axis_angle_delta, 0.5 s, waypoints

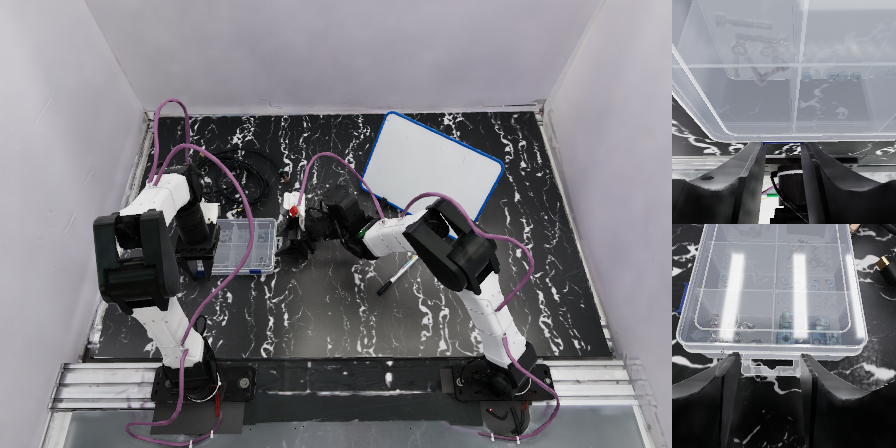R 308 166 43, -1 97 -25, 100 1 -1, 42. L 231 334 47, -19 -1 -98, 1 -100 0, 26. Camera -182 29 957, 51 0 -86, 0 -100 -1

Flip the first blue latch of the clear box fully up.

right gripper: 3.0
left position: -0.1 0.1 0.2; rotation: 0.42 0.87 0.24 0.1; gripper: 3.8
